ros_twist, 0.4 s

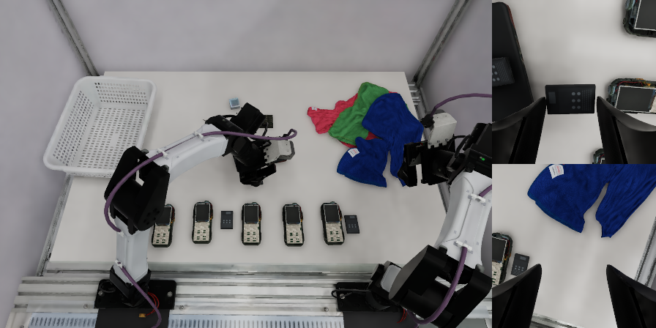R 272 -391 189, 66 20 -72, 27 -96 -2, 70. L 316 -1 77, 4 -51 -86, -99 -10 2, 53. Camera -171 11 964, 50 2 -86, 1 -100 -1

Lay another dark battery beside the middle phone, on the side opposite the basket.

right_twist: {linear: {x: 0.000, y: 0.000, z: 0.000}, angular: {x: 0.00, y: 0.00, z: 0.00}}
right_gripper: {position: 0.070}
left_twist: {linear: {x: -0.213, y: -0.091, z: -0.039}, angular: {x: -0.01, y: 0.01, z: -0.23}}
left_gripper: {position: 0.042}
